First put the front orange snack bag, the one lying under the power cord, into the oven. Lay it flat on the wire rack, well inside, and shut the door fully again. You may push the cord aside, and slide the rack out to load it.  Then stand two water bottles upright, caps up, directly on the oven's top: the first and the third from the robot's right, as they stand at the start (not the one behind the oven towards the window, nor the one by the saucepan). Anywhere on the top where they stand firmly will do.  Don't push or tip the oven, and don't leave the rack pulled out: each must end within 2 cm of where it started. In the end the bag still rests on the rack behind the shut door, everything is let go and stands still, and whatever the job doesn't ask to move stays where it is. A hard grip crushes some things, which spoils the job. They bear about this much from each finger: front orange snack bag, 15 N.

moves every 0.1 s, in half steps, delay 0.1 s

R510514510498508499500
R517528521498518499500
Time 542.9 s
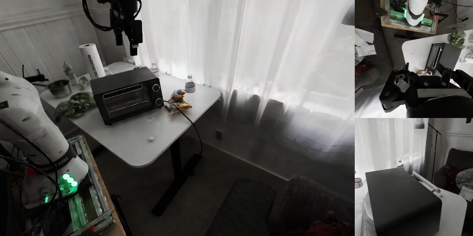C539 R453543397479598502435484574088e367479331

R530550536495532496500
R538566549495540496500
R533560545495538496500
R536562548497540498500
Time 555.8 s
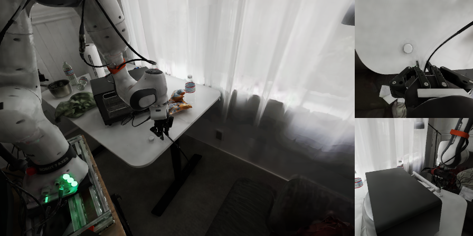C539 R472653407500600500566500575031e426491373

hold
hold
R500484503
R500468503
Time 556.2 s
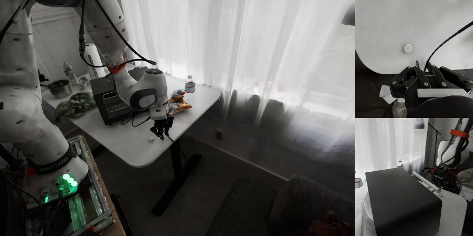C539 R472653407500600500566500575031e425491373

R498438503
R492412504499496502500
R475394516499482502500
R459386527499468502500
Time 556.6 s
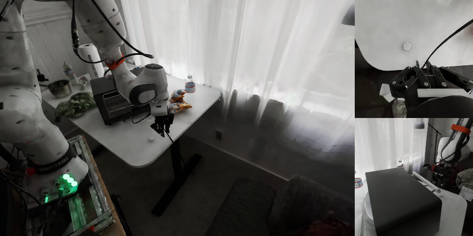C539 R474646408500600500565499576031e421487370

R446394534499458502500
R442406536499452502500
R442416536499450502500
R441422538499450502500
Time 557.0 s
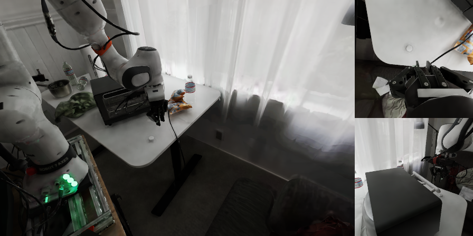C539 R468631413500600500548499587031e408480364

R441424541499448502500
R442424543499448502500
R442424543500448500500
R443424545500448500500
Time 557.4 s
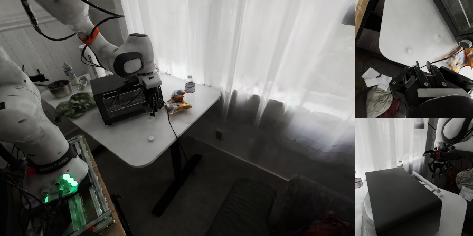C539 R462621418500600500524500597031e398477359

R442424543500448500500
R442424543499448502500
R443424545499448502500
R445424546499448502500
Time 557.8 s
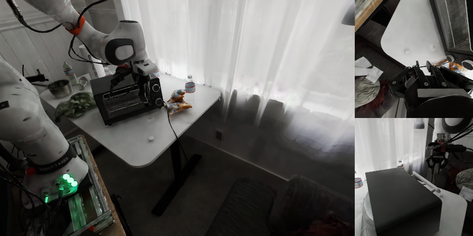C539 R454611424500600500497500600031e389476354

R446422552499448502500
R445422556499448502500
R443432565499454502500
R440440572499458502500
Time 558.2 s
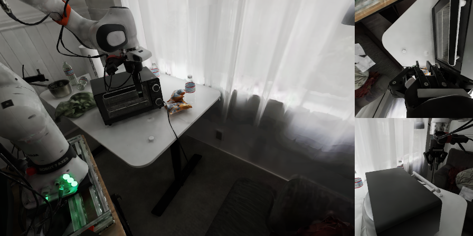C539 R447601430501600500471500596031e382475349

R443452572499466502500
R445470576499478502500
R449486574498486503500
R453496572498494503500
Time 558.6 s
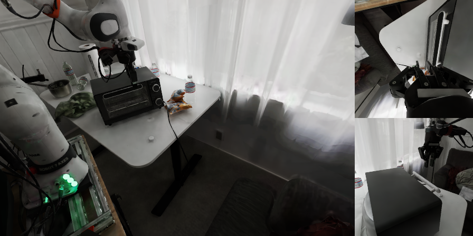C539 R439595439502600501455500589031e380476348

R459504567
R468506559
R477514550496502505500
R483518542
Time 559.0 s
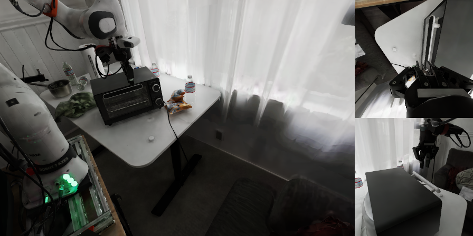C539 R435594445502600501452500588031e381476350

R485522536
R485522536
R486520537
R486520537
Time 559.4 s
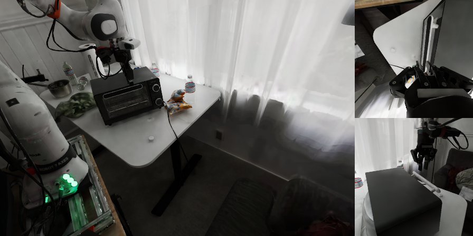C539 R433597447500600500451500587031e383476353

R489520537
R490516536
R493510532
R494506531
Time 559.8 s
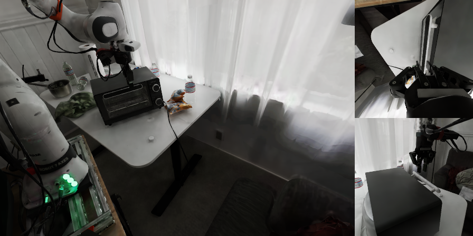C539 R432599448499600500451500587031e385476355

R494504528
R495502526
R495502526
R496504522
